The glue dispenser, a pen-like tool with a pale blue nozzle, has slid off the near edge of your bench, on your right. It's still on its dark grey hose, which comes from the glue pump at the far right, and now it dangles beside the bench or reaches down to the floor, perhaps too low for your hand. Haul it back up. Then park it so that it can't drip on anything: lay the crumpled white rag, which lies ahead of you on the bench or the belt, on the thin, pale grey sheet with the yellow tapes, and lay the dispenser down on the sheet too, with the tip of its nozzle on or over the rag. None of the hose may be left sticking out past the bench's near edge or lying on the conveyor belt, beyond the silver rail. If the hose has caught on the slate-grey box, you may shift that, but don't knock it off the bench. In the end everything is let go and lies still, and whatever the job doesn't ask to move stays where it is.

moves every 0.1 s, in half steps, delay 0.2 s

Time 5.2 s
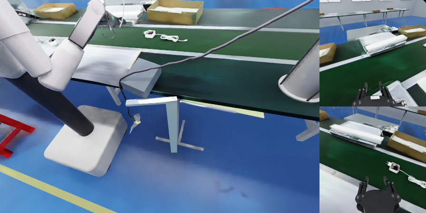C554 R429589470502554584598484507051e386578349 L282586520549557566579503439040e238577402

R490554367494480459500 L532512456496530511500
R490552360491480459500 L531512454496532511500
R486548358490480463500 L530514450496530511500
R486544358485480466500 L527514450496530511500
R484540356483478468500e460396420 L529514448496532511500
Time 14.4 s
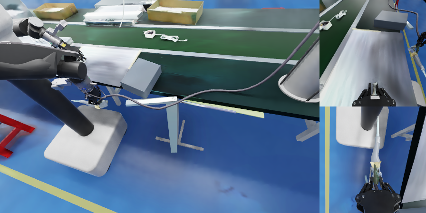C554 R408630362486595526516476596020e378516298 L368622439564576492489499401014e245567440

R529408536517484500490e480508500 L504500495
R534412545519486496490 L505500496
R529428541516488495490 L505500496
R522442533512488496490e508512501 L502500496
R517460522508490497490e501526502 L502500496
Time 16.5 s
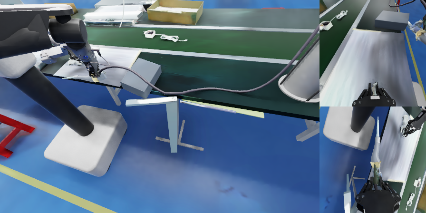C554 R417599376479588542498456590020e375519298 L369623439564576493489500401016e246568440

R503502550514502499490e490572513 L497492502500500500505
R501496574523500498490 L488480504
R499494581523500498490 L480470507
R490492590526500498490 L472454513
R487492592526500498490 L464444519
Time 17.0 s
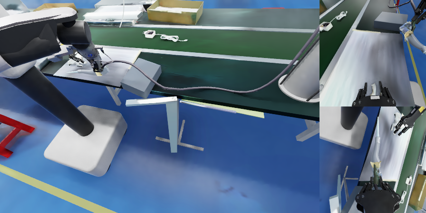C554 R418599388481583553498446584020e374532301 L368620438564576493489500401039e244566441

R481496594530500500490 L454444539500502500500
R478500594530500500490 L447450553500504500500
R471506592531500502490 L438456574504504499500
R469508591533500500490e465566546 L434458582504506499500
R462510589534502499490e450560550 L429460591504506502500
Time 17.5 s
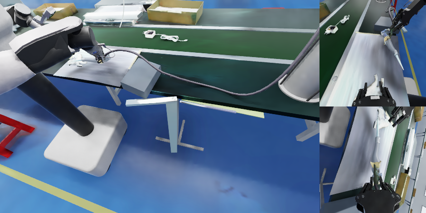C554 R415599410482569570496428569020e370549309 L357607444564576489486498401039e234558444

R455514584532502499490 L428462594504504502500
R452516579529502498490 L428462594504504502500
R455514577528504497490e433536561 L427462593504504502500
R463516563522504499490e463512528 L435466587504502502500
R465528546514502499490 L442470576503502500500
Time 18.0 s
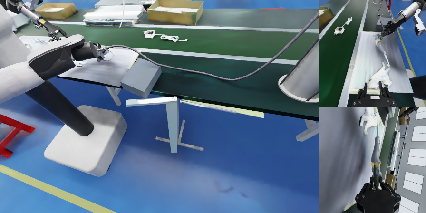C554 R406604430485550586493413549020e356564323 L340597463563576484478498403039e222542448

R476534531507502500490 L460478553
R482532523e527492480 L471486542501500502500
R491526514e546486465 L486494521
R487526502 L494498515
R493516500 L496500505
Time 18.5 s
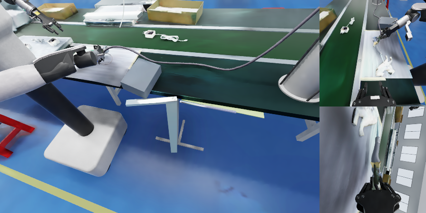C554 R401611439488542590492409541020e354566326 L330592475563576483475499403039e217535448

R497508502e535486476 L496500505
R498502504e532486476 L498500504
R490504497
R494500499
hold
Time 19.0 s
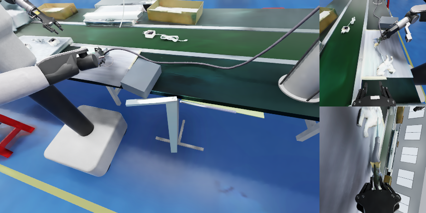C554 R400614439488542590492409541020e361563321 L330591476562576483475499403039e217534448

hold
hold
hold
hold
hold
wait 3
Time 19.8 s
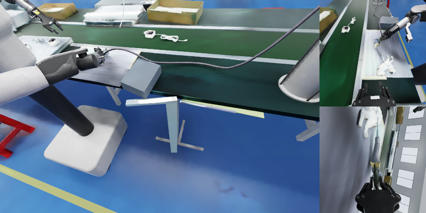C554 R400614439487542590492409541020e361563321 L330591477562576483475499403039e217534448

hold
R500500500502500499524
R500500500502500499524
R500506497498500501520e533486480
R502508496497500500505e542482476
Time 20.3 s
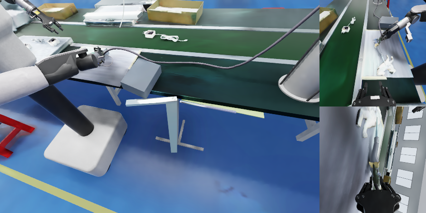C554 R400613440487541590492409540031e361563320 L330591477562576483475499403039e217534448

R499506486
R501498482
R507486470e524462465
R507480460e527452457
R509472453497502502500
